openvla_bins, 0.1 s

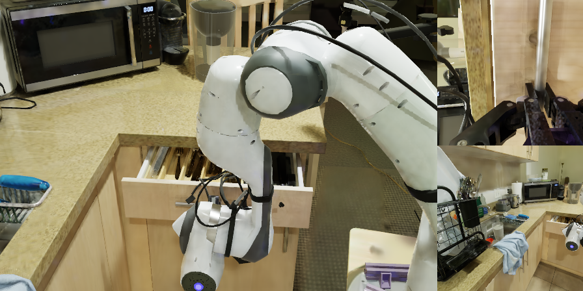R -4 157 1241, 10 -34 94, 0 94 34, 13. Camera 646, 0 -87 -49

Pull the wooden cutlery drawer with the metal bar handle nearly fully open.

127 134 118 128 128 128 0
